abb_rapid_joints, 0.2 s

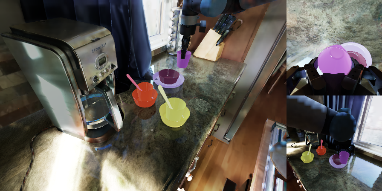R joints -209 -75 93 -114 -95 128, 586 -189 155, 4 -11 -99, -39 91 -12, 73. Camera 251 516 429, 54 -59 -60, -74 -67 -1
MoveAbsJ [-208.7,-74.9,93.4,-113.7,-94.5,128.1], vmax, fine, tool0;
g_MoveTo 73.1;

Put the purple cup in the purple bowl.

MoveAbsJ [-200.8,-73.3,89.3,-111.1,-94.7,129.0], vmax, fine, tool0;
g_MoveTo 33.0;
